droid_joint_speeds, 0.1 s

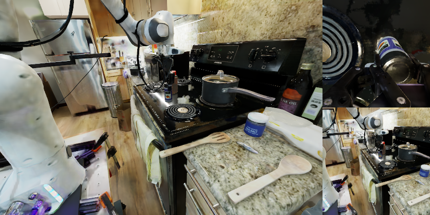R joints 30 10 -7 -121 0 131 29, 522 212 137, -1 -3 -100, 10 99 -3, 46. Camera 197 -389 356, 37 81 -45, 89 -44 -7

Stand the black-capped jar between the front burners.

[0.00, 0.01, 0.00, 0.01, 0.00, -0.01, -0.01, 0.86]
